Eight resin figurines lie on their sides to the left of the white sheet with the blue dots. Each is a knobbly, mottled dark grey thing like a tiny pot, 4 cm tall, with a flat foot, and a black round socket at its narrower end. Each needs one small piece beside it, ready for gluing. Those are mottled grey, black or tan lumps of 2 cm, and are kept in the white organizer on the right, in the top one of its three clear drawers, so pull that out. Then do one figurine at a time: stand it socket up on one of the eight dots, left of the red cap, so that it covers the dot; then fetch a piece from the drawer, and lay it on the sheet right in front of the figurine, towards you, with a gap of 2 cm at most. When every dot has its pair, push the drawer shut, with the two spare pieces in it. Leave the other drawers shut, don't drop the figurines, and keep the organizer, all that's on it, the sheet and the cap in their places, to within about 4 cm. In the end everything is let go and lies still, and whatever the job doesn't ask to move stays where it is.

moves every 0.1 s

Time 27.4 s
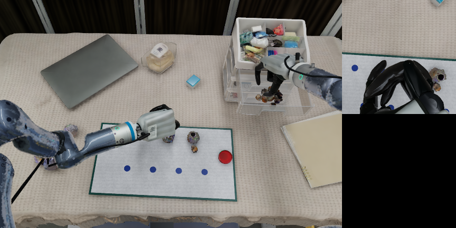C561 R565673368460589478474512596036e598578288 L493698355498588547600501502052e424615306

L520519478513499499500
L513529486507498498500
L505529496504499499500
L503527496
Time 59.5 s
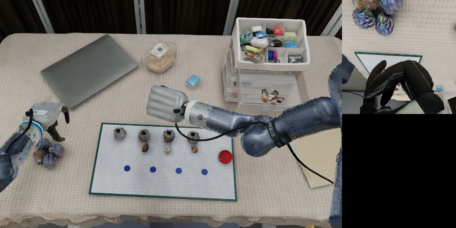C561 R494679352506596526402501519011e570591308 L419696345552585494500507600052e387596281

R439530480497494501494 L472502493497475479500
R439530480496494501494 L473503492499475478500
R442533481497494501494 L474504493501476479500
R445536482497494501494 L474505492502476480500
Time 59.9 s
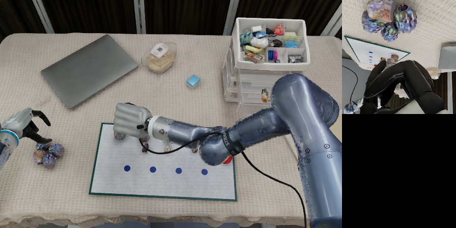C561 R470692346502597522401500511011e554604311 L408697343574564517467513593052e382599269

R457541484497495500494 L479506493504478481500
R468541489499496500494 L480508493504481484500
R483538493 L485515493503488490500
R493534495 L488521495502493494500
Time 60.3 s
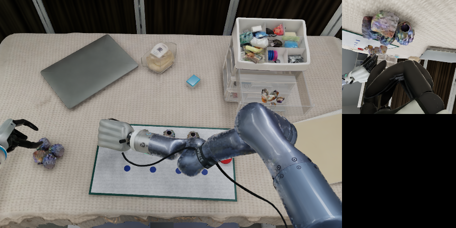C561 R459707342501598520400499507011e543618307 L400701341579548539449517584052e380606260

R499520498 L496514496501497497500
R500506499 L501505498
L502500500
hold
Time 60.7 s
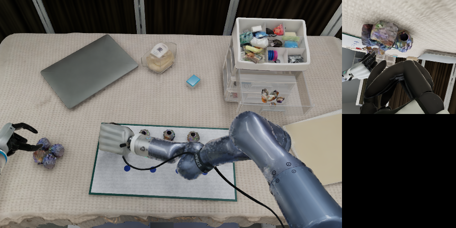C561 R459710342501598521400500507011e541622305 L399703341579546540447517583052e381610258

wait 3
R500508500 L501510499
R500515500 L501519499
R500516498 L502524499
R499512498 L502524499
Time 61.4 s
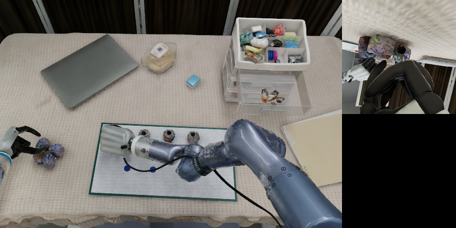C561 R459715342501598521400500507011e540625303 L399710341579546541447517583052e382616258

R499506499500500500528 L501519499
R500502498500500500528 L501513498
R500500499500500500518 L500506499499500500486
R500500500500500500505 L500502499499500499486
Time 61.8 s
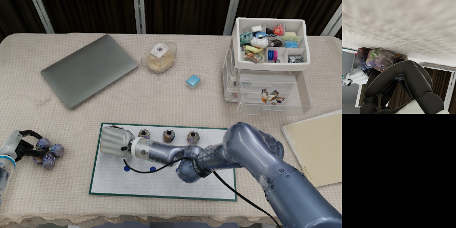C561 R459716342501598521400500507028e540626302 L399715340579546540447518583042e384620258

R500487501 L500501500500500500485
R500474500 L499500500500500501492
R500463501 L499501500500500500470
R500460501 L500501500500500500472
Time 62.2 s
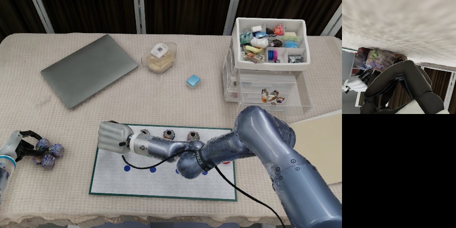C561 R459705342501598521400500507028e544619306 L399715340579546540447518583033e383619258

R500475501 L499490500500500501473
R500492501 L499479500500500500473
L497469501
L497466501
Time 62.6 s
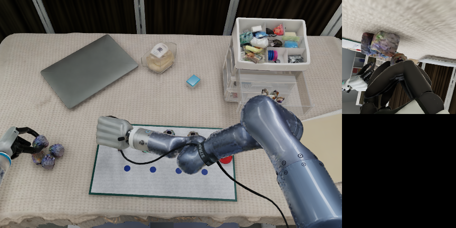C561 R459701342501598521400499507028e545614308 L400706340580546540448518583033e381613258

L498478502
L498492502
hold
hold
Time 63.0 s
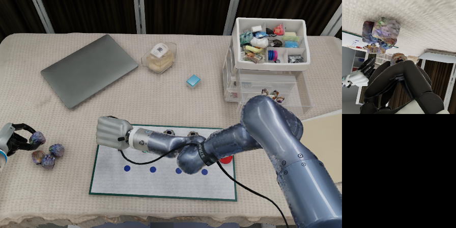C561 R459701342501598521400500507028e546613309 L399702340579546540447518583032e380608258

hold
R507489502498503500500 L508491499500502502490
R515478504497505500500 L517483497499505503490
R526472509491515502505 L531485497497513506490
R534473511487523503505 L538491495496520510490
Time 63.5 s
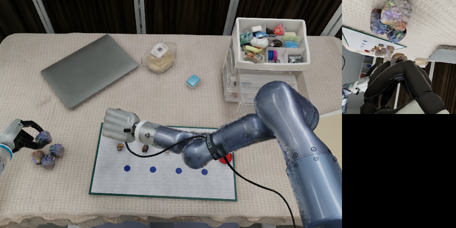C561 R467694344503599512402500522030e550605311 L409698339580553527458517589032e380603262

R538475512485528505500 L545495494497525513490
R538476512485529507500 L544498494497527515490
R538477512486530508500 L545499495499527515490
R539477512486530509500 L545498496500528515490
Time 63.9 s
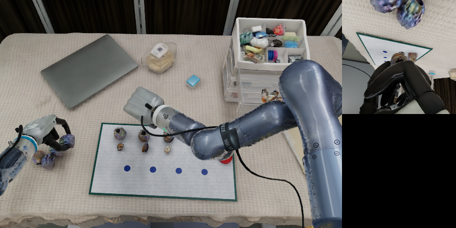C561 R481685347495600493417500555030e555595312 L425697336573569499488514598032e383598273

R540477512488531510505 L546499495501528515490
R541477513491532511505 L548499495503528515490
R541478512493531511505 L548500493505527515490
R542478512494532510500 L549500493505528514490
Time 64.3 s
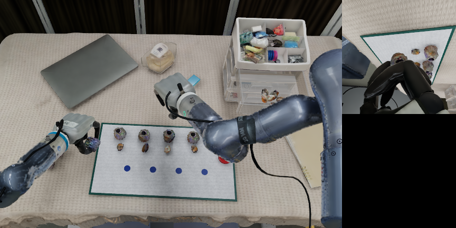C561 R497676352474595485449500586033e563588310 L443697334548584477526512596032e390598286

R543478512496532510500 L548500493507528513490
R544479512497532509500 L547500494509528513490
R546482512498533507505 L549501492509528512490
R546483513500533507505 L549500493510528511490
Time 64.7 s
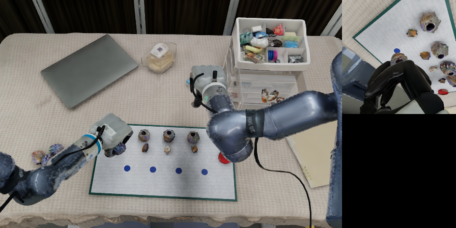C561 R517667358455589500499500600035e567585309 L464697331516595474564510576032e403601299

R546487512500533505500 L549500492512528509490
R548490512500533503500 L549500492513528508490
R547493512501533501500 L549500492514528507490
R547496512500533500500 L549500492515528506490
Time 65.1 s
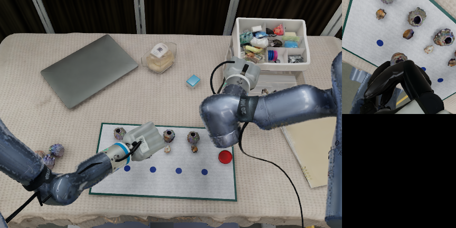C561 R537663363457587523546500589035e566586310 L484696329496600492588507547032e416605306

R547499511499533500500 L548500492516528505490
R547499512499534499500 L549500491516528504490
R547501512498534498500 L549500491516528502490
R546503512497533498500 L549501491516529500490
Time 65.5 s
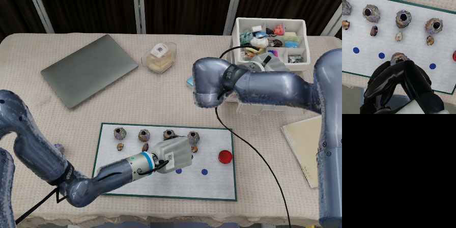C561 R557662369474589538582499557035e561591311 L503696326494598518599505511032e427609309

R543512510497526499500 L548503490516529499490
R539519509498520500500 L548505489516528498490
R525527505499512500500 L545513490513522497490
R513531501499505500500 L541520491510517497490
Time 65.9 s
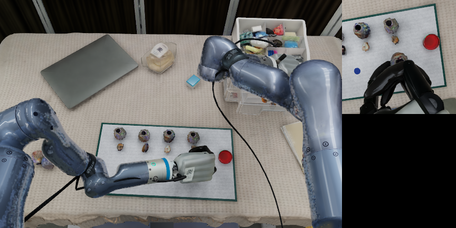C561 R570670373484589542593499536036e556598311 L521700324506592538597503478032e437615309

R502521499 L526526491505510499490
R501508499 L513529493502505499490
R500501500 L504519496
L501506496
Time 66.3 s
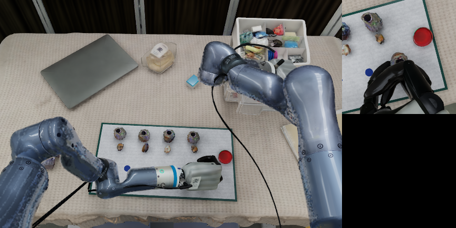C561 R571673373484590541593500536036e555601311 L526708322510591541596503471032e443624306

hold
hold
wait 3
R500509499 L500507499
R500517499 L500513499
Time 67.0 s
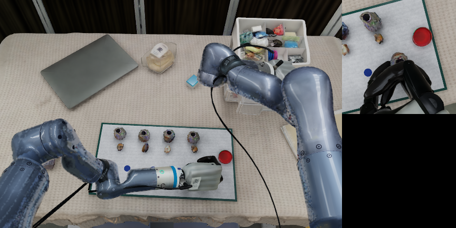C561 R570675373484590541593500536036e554602311 L526710322510591540596502471032e443625305

R501522499 L500514499
R501521499 L500510499
R501517499 L500505499500500501531
R501512499 L500501500500500501531
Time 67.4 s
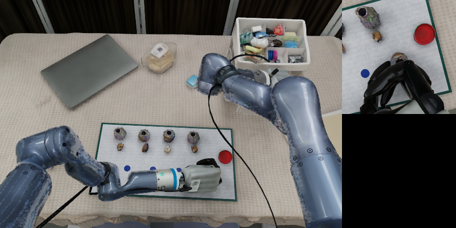C561 R570683372484590540593500536036e552607310 L527713321510591540596502471041e444628304

R502506500501501500478 L500500500500500500521
R501503500501501500478 L500499502500499500506
R501502500500500500483 L499488502
R501502500500500500495 L499477501
